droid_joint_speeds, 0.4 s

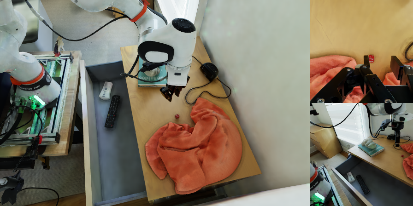R joints -6 21 -4 -116 -7 139 50, 594 -119 115, -1 -11 -99, 82 56 -7, 41. Camera 479 -539 843, 4 47 -88, 100 -6 1

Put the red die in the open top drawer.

[-0.13, 0.20, 0.02, 0.13, 0.06, 0.05, -0.26, 0.54]
